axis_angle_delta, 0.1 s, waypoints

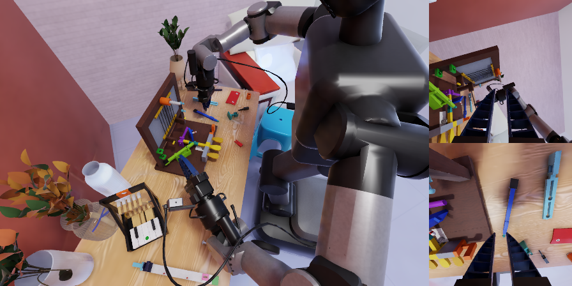R 421 -219 103, 1 3 -100, -18 -98 -3, 21. L 390 205 282, 69 -67 27, -35 3 94, 21. Camera 220 458 796, 13 -55 -83, -97 -22 -1

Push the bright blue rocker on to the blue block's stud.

right position: 1.5 -2.0 -3.4; rotation: -0.11 0.27 -0.96 7.2; gripper: 2.0
left position: 0.1 0.0 0.0; rotation: 0.08 -0.73 0.68 0.1; gripper: 2.1
